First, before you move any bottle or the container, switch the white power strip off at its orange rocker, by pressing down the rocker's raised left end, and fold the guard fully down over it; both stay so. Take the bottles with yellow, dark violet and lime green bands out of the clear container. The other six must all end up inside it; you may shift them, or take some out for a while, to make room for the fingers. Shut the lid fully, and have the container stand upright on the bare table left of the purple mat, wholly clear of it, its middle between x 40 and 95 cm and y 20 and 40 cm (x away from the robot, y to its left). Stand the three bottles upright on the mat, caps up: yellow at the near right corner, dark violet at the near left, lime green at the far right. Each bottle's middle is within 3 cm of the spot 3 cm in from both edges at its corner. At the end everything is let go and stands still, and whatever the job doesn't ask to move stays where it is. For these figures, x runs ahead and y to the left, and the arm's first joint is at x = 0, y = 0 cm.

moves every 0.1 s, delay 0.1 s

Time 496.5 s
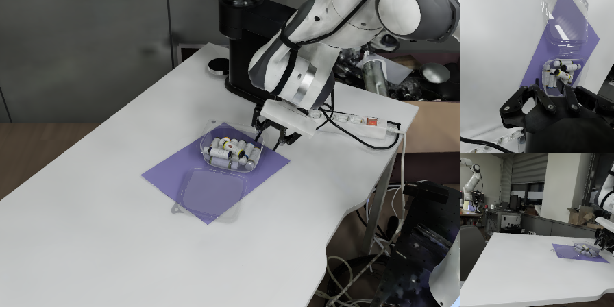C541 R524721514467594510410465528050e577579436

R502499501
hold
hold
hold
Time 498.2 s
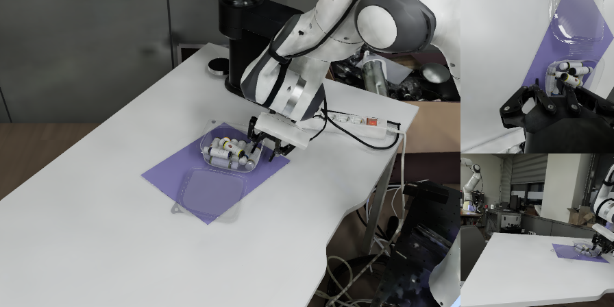C541 R521732515469595508409468527050e572587441

R497501504
R498502503
R499502502501499501460
R499502502501499501460
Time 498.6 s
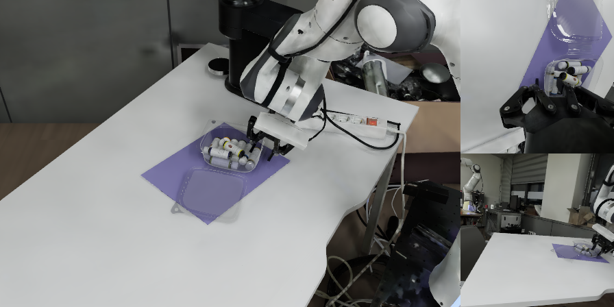C541 R521732516467594509410466526048e572587441

R499501501500500500460
R499501500500500500463
R500500500500500500472
R500500500500500500482
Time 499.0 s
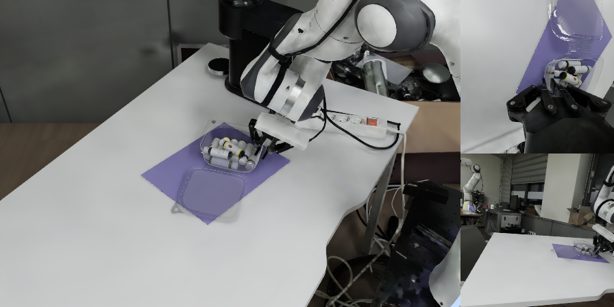C541 R520733516467594509410466526010e572587442

R500500500500500500490
R500499500500500500491
R500499500500500500491
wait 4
R500492500
R500486500
R500477500
R500468500
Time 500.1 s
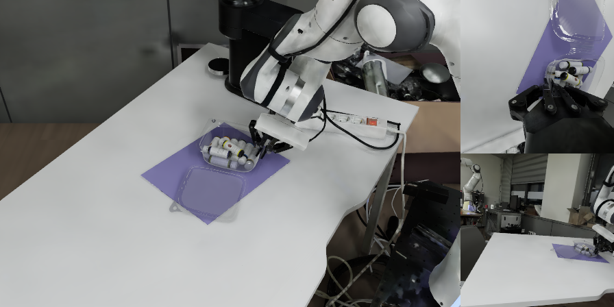C541 R520732517467594509409466525010e572587442

R500462499
R499458496
R500465492
R502473489
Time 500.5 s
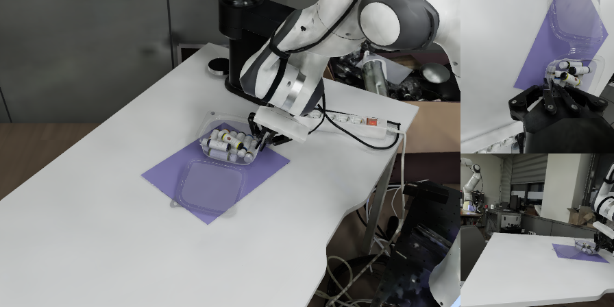C541 R520726519467594511409466525010e573585440

R503480489497500501491
R504484490497500500491
R503485491497500500491
R502485491
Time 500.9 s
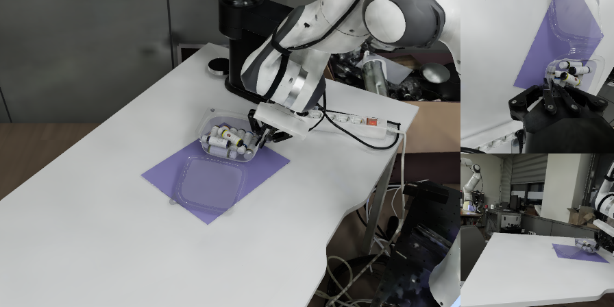C541 R520725518468594511409466525010e574583439

R501485492
R501488494
R501493496
R501498499
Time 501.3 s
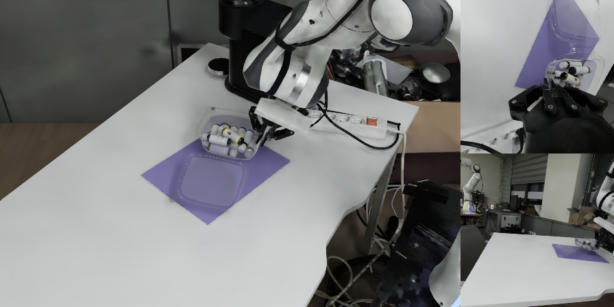C541 R520721516467594509410466526010e576581437

R501502501
R500504502
R499504502
R498503503
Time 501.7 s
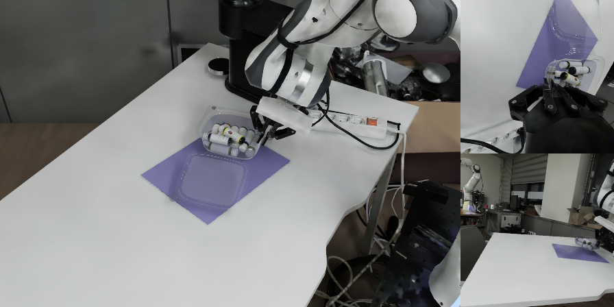C541 R521721515467594509410466526010e576580436

R498503503
R498503503
R498503503
R498503503
R498503503
R498502503
R498501503
R499500502
hold
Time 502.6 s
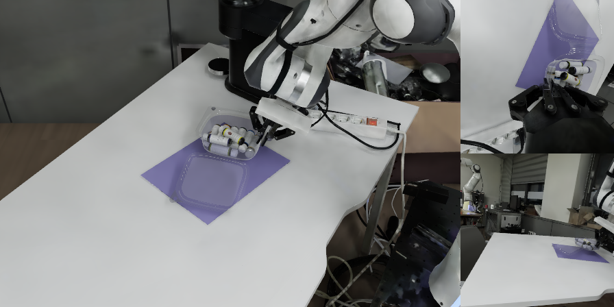C541 R520722516467594509410466526010e576581437

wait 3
R498499493500497500491
R495499486500493500491
R490498472500486500491
R487497459500479500491
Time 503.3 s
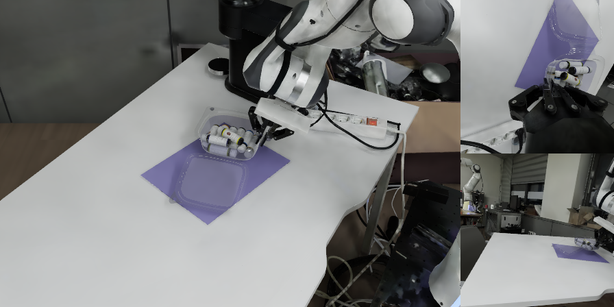C541 R519722515467594508409466522010e575581436

R490496461500481501491
R491493456499479501491
R492489453499477501491
R495488461499481501491
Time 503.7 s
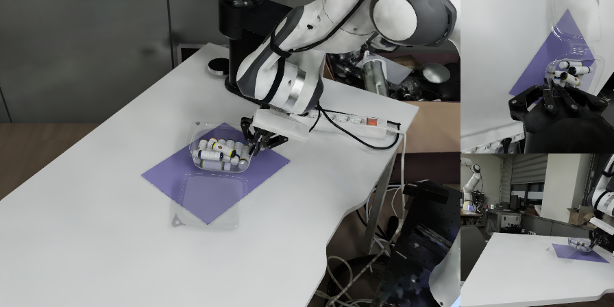C541 R513723503467594501406467502010e575580434

R494487457499480502491
R493487453499477502491
R496488459499481501491
R494489456499479501491
